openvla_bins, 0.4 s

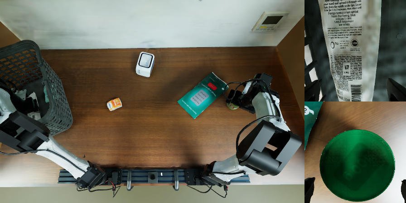R 438 9 823, 14 13 98, 89 42 -18, 87. L -616 61 819, -11 44 89, 90 -34 28, 74. Camera 860, -2 -37 -93

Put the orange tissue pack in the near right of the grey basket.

126 137 71 128 127 128 221 158 94 54 163 124 137 189
